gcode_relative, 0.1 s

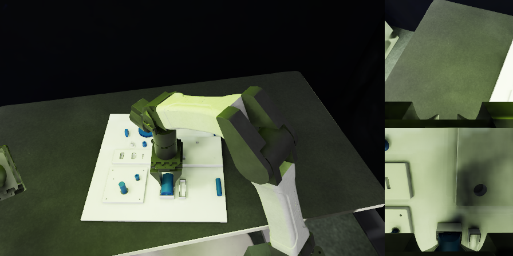R 262 -4 36, 1 1 -100, -19 -98 -1, 29. L 236 331 157, 62 20 -76, 31 -95 0, 29. Camera -115 1 703, 64 -13 -76, -19 -98 0

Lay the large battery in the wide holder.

T1 G91 G1 X-0.2 Y0.2 Z0.5 A-0.1 B0.1 C0.0 S0.0
T2 G91 G1 X0.0 Y0.0 Z0.0 A0.0 B0.0 C0.0 S30.2
